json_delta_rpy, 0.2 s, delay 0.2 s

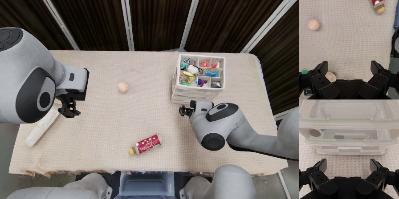R 392 -228 73, 61 -3 -79, -6 -100 -1, 85. L 332 246 309, 1 0 -100, -100 -1 -1, 85. Camera 131 -19 860, 36 1 -93, 2 -100 -1

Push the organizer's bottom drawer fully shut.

{"right": {"position": {"x": -3.3, "y": 0.3, "z": 1.7}, "rotation": {"roll": 0.0, "pitch": 0.1, "yaw": -0.2}}}
